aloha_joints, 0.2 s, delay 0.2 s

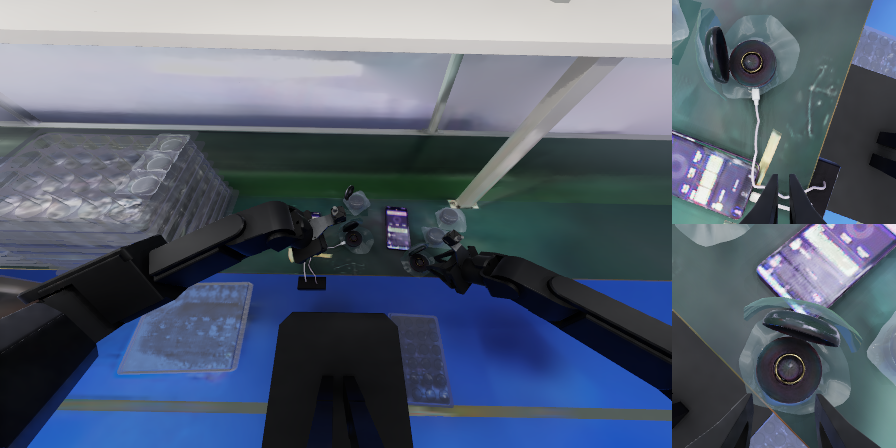R joints 9 59 33 -115 -42 2 37, 381 -247 72, 41 39 -82, 68 -74 -1, 37. L joints 27 -36 -59 118 43 -7 -71, 406 57 132, 16 -43 -89, -94 -34 -1, 6. Torso joints 40. Base. Camera 218 26 569, 49 0 -87, 1 -100 1
[0.471, -0.633, -1.024, 2.061, 0.743, -0.115, -1.241, 0.06, 0.149, 1.037, 0.579, -2.010, -0.732, 0.036, 0.640, 0.37, 0.040, 0.000, 0.000, 0.000]

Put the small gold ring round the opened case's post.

[0.471, -0.633, -1.024, 2.061, 0.743, -0.115, -1.241, 0.07, 0.145, 1.027, 0.585, -1.998, -0.724, 0.039, 0.640, 0.37, 0.040, 0.000, 0.000, 0.000]
